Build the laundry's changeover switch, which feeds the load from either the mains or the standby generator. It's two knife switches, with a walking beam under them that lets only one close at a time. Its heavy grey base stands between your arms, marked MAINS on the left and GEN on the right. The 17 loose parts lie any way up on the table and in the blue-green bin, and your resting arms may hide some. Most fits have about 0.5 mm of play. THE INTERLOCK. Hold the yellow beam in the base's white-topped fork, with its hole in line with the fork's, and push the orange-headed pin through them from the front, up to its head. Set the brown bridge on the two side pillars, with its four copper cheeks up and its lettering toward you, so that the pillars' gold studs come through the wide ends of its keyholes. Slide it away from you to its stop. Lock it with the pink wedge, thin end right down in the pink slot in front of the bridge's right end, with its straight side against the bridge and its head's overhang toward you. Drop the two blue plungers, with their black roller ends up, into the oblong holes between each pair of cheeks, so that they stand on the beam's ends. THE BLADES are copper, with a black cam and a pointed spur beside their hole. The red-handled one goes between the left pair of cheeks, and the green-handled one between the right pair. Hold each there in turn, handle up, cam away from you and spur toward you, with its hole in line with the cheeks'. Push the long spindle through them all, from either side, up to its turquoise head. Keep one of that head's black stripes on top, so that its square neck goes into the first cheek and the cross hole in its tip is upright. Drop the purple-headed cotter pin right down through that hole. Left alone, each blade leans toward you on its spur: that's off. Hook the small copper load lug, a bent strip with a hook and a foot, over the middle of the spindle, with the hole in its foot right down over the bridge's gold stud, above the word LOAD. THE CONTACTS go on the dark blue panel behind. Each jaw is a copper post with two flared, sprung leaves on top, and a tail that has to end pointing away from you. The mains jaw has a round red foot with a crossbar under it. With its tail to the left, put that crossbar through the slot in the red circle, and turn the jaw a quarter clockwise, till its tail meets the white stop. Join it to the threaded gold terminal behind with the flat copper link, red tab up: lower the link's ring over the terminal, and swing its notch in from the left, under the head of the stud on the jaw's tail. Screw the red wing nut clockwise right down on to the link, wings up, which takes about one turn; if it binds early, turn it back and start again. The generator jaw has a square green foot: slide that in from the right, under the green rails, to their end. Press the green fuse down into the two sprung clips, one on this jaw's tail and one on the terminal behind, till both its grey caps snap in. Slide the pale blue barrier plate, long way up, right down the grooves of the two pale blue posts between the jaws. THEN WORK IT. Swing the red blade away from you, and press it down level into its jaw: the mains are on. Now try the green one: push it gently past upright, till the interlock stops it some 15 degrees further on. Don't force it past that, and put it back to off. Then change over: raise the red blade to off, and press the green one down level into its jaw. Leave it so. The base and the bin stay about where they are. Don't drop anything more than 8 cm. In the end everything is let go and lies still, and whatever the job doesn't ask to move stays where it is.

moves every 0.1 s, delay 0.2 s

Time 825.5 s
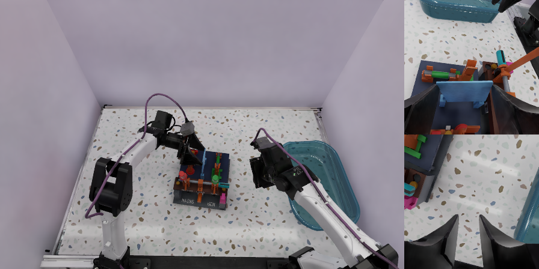C556 R550706345483582555596500530027 L502707368597519483487476404071

L501495502504501498490
L501495502504501498490
L501495502504501498490
L501495502504501498490
L501495501504501498490
L501495501504501498490
L501496501504501498490
L501496500505501498490
L500496499507501498490
L500497497509501497490
L499498496511500497490
L500498495512500497490
L499498496512500498490
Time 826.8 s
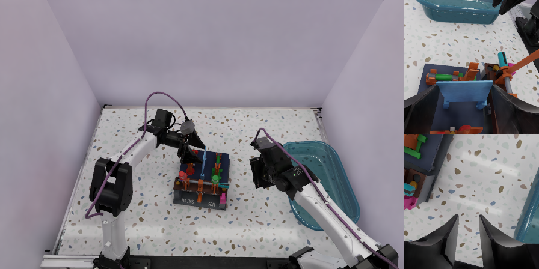C556 R550706345483582555596500530027 L502706369597518483487480403072

L500498497511500499490
L500498497511500499490
L500499497511499499490
L500499497510499499490
L500499497509499500490
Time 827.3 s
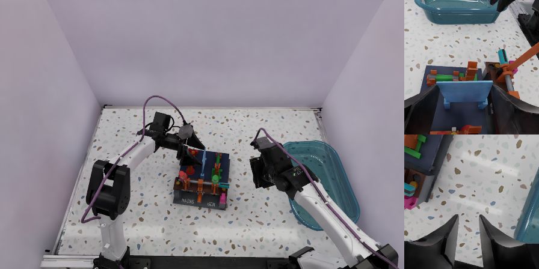C556 R550706345483582555596500530027 L502707367597517484486488402072

L500499497508499500490
L500499497508499500490
L500499497509499500490
L500499497508499501490
L500500497508499501490
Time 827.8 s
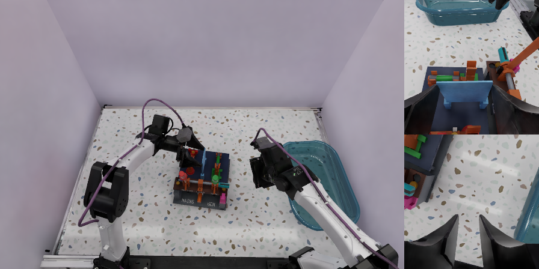C556 R550706345483582555596500530027 L502707367597516485486493401072

L500500498507499501490
L500499498507499501490
L500499498506499501490
L500499498506499501490
L500499498506499501490
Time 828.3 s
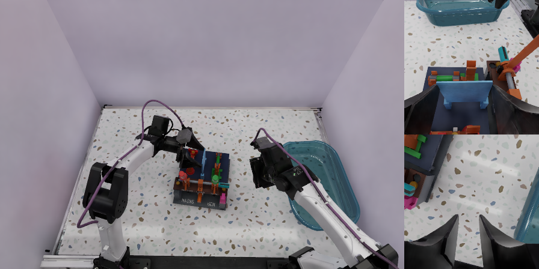C556 R550706345483582555596500530027 L502707366598516485486494401072

L500499499505499501490
L500498500503499501490
L500498501
L500498502
L500498502
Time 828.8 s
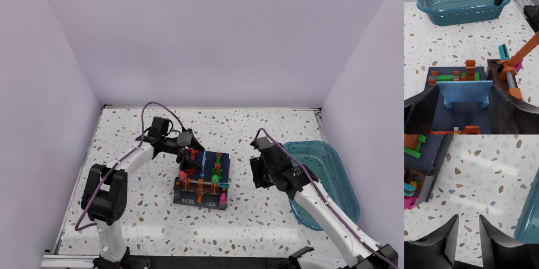C556 R550706345483582555596500530027 L502708365597518486486499401072

L500498502
L499500501
L499502501
L499505500
L499507500
L499507500
L499510501
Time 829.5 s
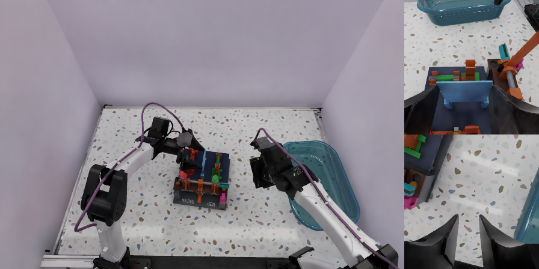C556 R550706345483582555596500530027 L502708365597518486486500401072

L499513501
L499514501
L499516501
L499519502
L499520502497499501490
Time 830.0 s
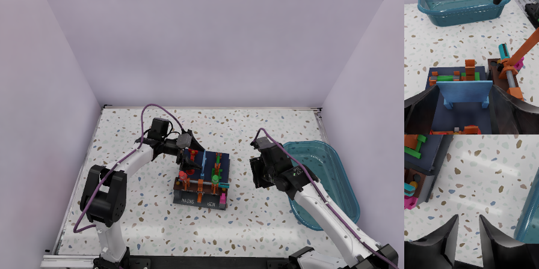C556 R550706345483582555596500530027 L502708365598517486486502401072

L499522502497499502490
L500525502497499502490
L499527503496499503490
L499528503496498503490
L499529503495498503490
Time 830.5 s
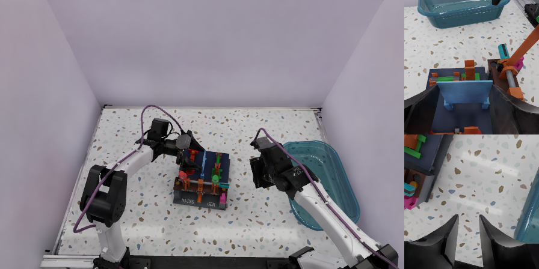C556 R550706345483582555596500530027 L502708365598515486485504401071

L499530503495498503490
L499529503495498504490
L498529503494498504490
L498529503494498505490
L498529503494498505490
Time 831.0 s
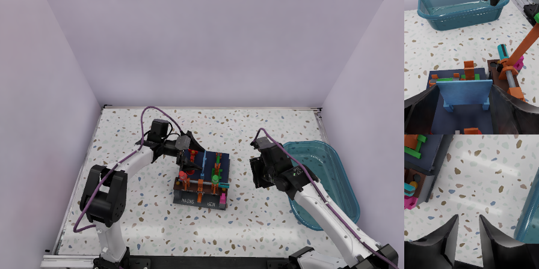C556 R550706345483582555596500530027 L502708364598514485484505401071

L498529504494498505490
L498529503494498505490
L498529504494498505490
L498529504494498505490
L498523503494498505490
L498517503494498505490
L498513501494498505490
L498509500494498505490
L497508499494498504490
L497507498494498504490
L497509498494497504490
L497511498493497504490
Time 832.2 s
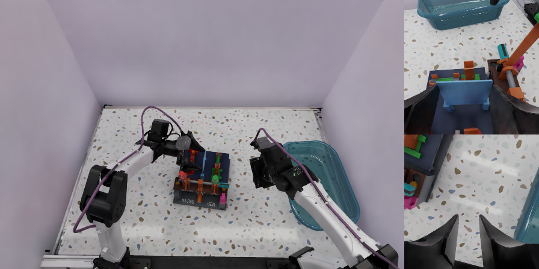C556 R550706345483582555596500530027 L502708364598515485484506401071

L497513498493498504490
L497515498493498504490
L497517498493498504490
L496518499493498504490
L496520499493498504490
L497522499493498504490
L497522499492498504490
L497522499492498504490
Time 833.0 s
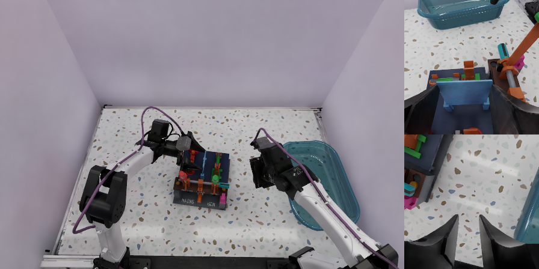C556 R550706345483582555596500530027 L502708364598515485484507401071

L496522499492498504490
L497522499492498504490
L497522499492498504490
L497522499492498504490
L497522499492497504490
L497522499492497504490
L497516500493498503490
L498509500493499502490
L498505500494500502490
L499502501494500501490
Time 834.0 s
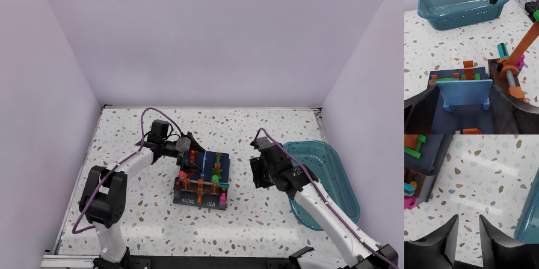C556 R550706345483582555596500530027 L502708364598515485484508402071

L499502501494500501490
L499502501494500501490
L499502501494500501514
L499502501494500501508
L499502501494500501508
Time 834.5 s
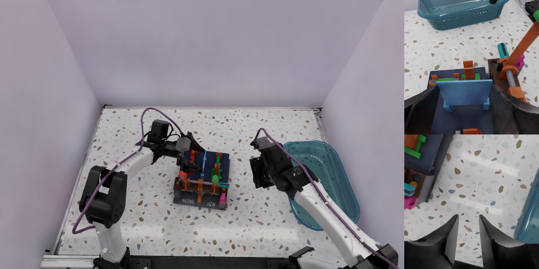C556 R550706345483582555596500530027 L502708364598515485484508402071

L498505497490500502500
L497510493487500503500
L498510492487500503500
L498512492487500503500
L498513492488500503500
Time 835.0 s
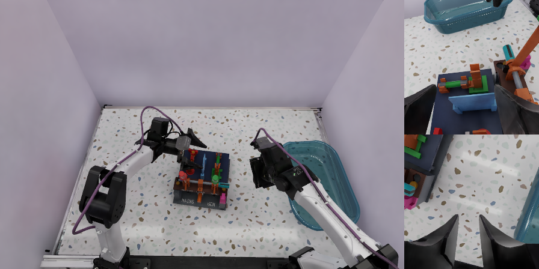C556 R550706345483582555596500530027 L503705366598514486484514402080

L498512493490500502500
L499509495493500501505
L499504497496500500505
L499502498
L499502498
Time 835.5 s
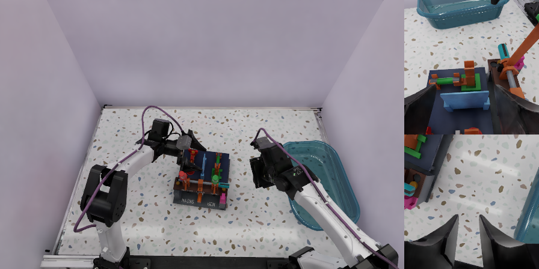C556 R550706345483582555596500530027 L502708364598516485484504401083

L499502498
L499502498
L500501499
hold
L500498501
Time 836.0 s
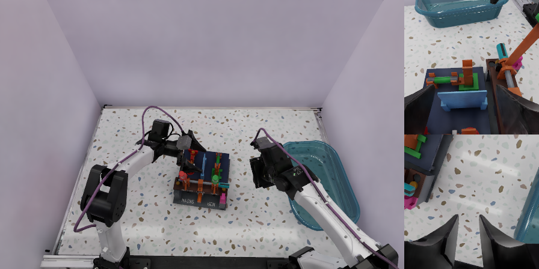C556 R550706345483582555596500530027 L502709364598516485484502401084

hold
hold
hold
hold
R499496501502500500500 L498497499
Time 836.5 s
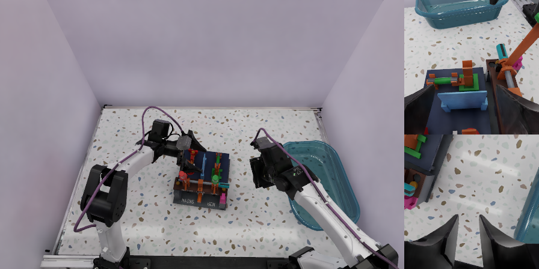C556 R550706345483582555596500530027 L502709364598515485484503401084

R498493502504499500500 L497494498
R496484503508498500516 L494488497500501500500
R494477506511497501516 L492481495
R487466508516495501512 L488471497501501501500
R481459511520492500500 L486462500503500501500
R474448512524490501500 L487449501504498502460
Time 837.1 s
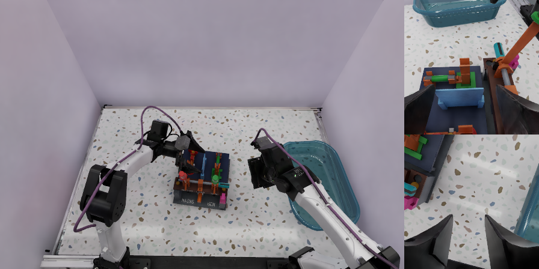C556 R549703345482579558595499531043 L500708363598515484484499401084

R470438513527489501500 L488443499504497503460
R468430510529489503500 L490429493504496503470
R467425506530489504500 L491418491506494504500
R469423501530489506500 L489414486507492505500
R471421497530490507500 L487416483506490506500
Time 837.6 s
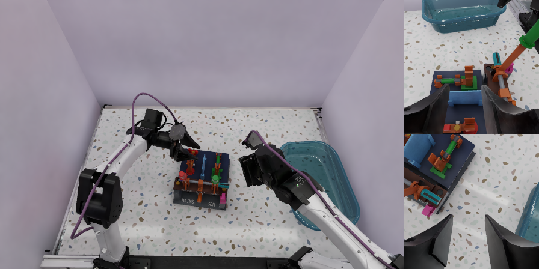C556 R538687346471563572590491543043 L497691365598516487486503401044

R474417492530491508500 L484426481506485507500
R475414488530492510500 L480436482507480507500
R481420487527494511500 L478455480506478506500
R487427488524496512500 L478468479507477503500
R491434489522497511500 L479481482506478501500
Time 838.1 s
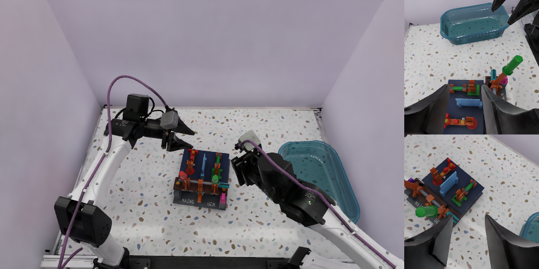C556 R526663341455536582583484553043 L492663358598521502499513401044

R488439489521497514500 L478488482507475498500
R484441488522497517500 L476488483509473495500
R484467489519497516500 L476490484510474492500
R486497491515497513500 L479485488512476490500
R487523493511498509500 L481485494512478489500
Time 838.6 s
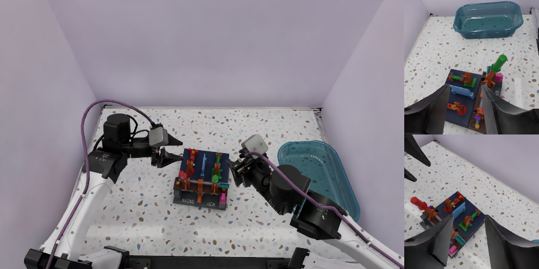C556 R520645336446509583582484555043 L485663345595519525522516404044

R489516496508499506500 L487487502509483492500
R491513496508499507500 L487492503509484491500
R494513495508499509500 L486495502510484489500
R496527494507499509500 L483503496510483487500
R497519494506499507500 L486493498510486489500
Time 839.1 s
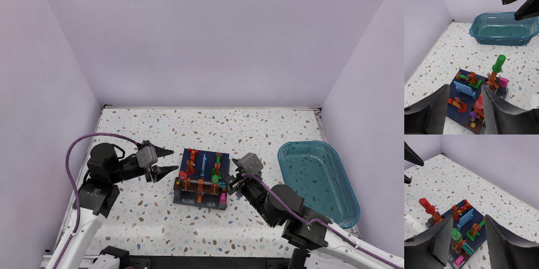C556 R517657334443501582581484556043 L481665340591508541538520410044

R498516494507499508500 L487495499511487489500
R501515492507499509500 L487504500511488488500
R503527490507499508500 L485523496509487488500
R502518492506499507500 L487511498508489490500
R502517491506498507500 L487503499511488489500
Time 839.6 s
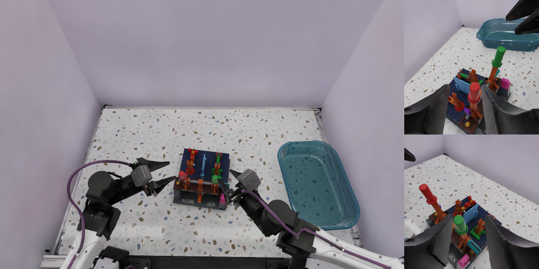C556 R517673331442497581581485557043 L477677335587497549549518415044

R503516490507497508500 L486503501511488488500
R505522487506497508500 L485515500510487488500
R503514490505497506500 L487507502508489490500
R496505498505498505500 L494493508509490491500
R492500505504498504500 L500486512508491492500
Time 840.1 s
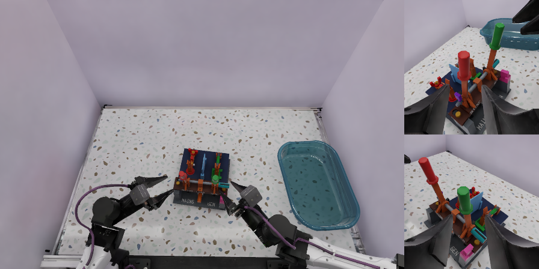C556 R518686328440493580580486559043 L474689332583488555556517419044

R490505507503498502500 L503492513506492493500
R490510508502498499500 L505497513502493495500
R493508507501499498500 L503493513502493496500
R494503506 L502489511503494497500
R495501505 L502488511503495497500
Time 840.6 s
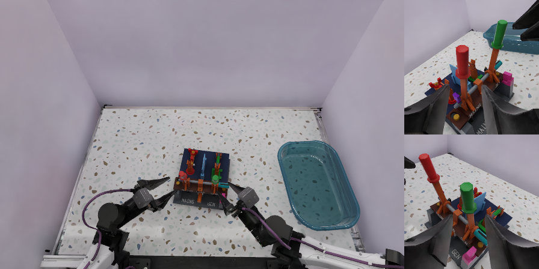C556 R516688330440492580580486559043 L477691333581484556558516420044

R495499506502499500500 L502488511503495498500
R494499506 L503488511503495498500
R495498505501499500500 L503485510504495498500
R495494504 L500481510505495498500
R496491502 L498478509507495497500
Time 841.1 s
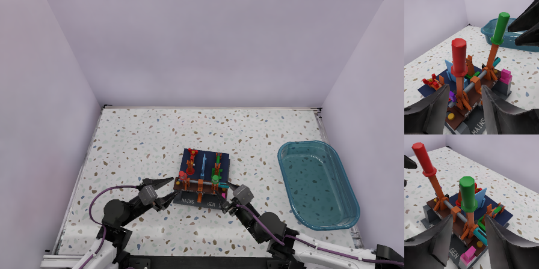C556 R515692332440495580580484558043 L480696335582489556557512419044

R496490501502499502500 L497476509508495497500
R496489501503499502500 L497476509508495497500
R496489501503499502500 L497476509507495497500
R496489501503499502500 L497477508507495497500
R497489501503499503500 L497479508507495497500
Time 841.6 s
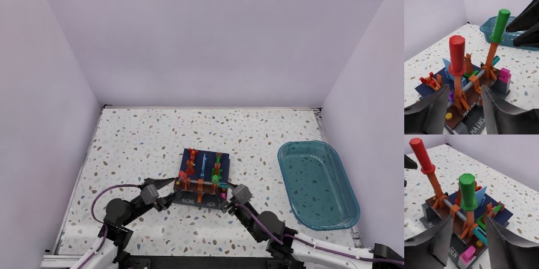C556 R514693333440496580579484558043 L480695335582489556557512419044

R498489500502499503500 L498486505505496498500
R499493500 L499493503503498499500
R500496500 L500497501
hold
hold
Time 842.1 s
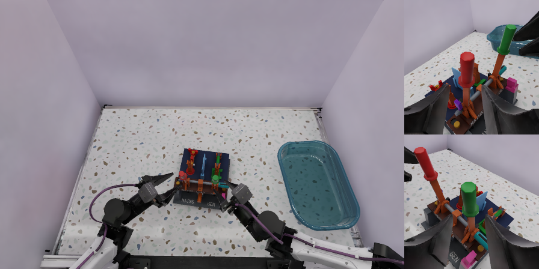C556 R513690333439492579579484559043 L479690337579483559561515422044

hold
L500502499
hold
hold
L500502499
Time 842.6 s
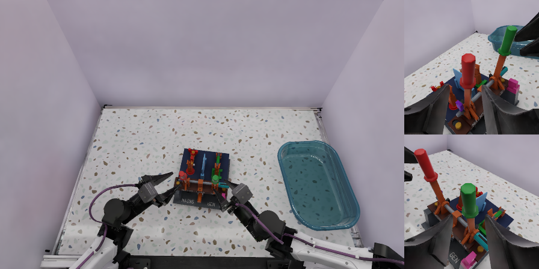C556 R514689333439492579579484559043 L479690337579483559561515422044

R500502500
R500503500 L501502499
R500503500 L501502499
R500502500 L501502499
R500503500
R500503500
R500502500
R500502500
R496503505501501499500 L506502503501500501500
R493503509503501499500 L511502505
R491503512504501499500 L514501506503500501500
R492496509505501501500 L509497507504498500500
R493490507505500502500 L505489508506497498500
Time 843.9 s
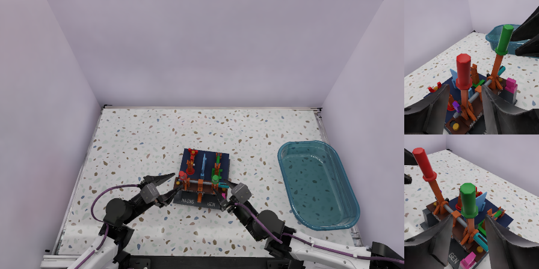C556 R513692335440494580579482558043 L483692337581486557558515420044

R494481506505499505500 L503483508507497497500
R492483507504499505500 L505484509506497497500
R492488508503499503500 L506486509504498498500
R492492506502499502500 L505487508504498498500
R493492505502499502500 L504487508504498498500
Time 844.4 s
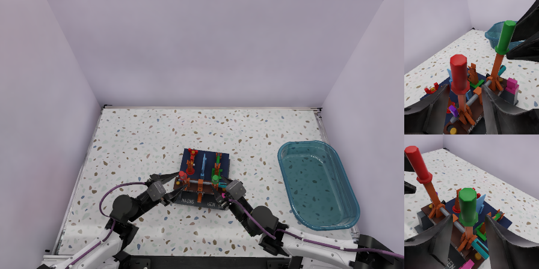C556 R510692338441493580580481557043 L485693339581486557559517421044

R495491503503499503500 L502489506504498498500
R496492502503499503500 L501490504503498498500
R498493501502499503500 L500490503503498498500
R498493501502500502500 L500490502503498498500
R499493500 L500490502503498498500
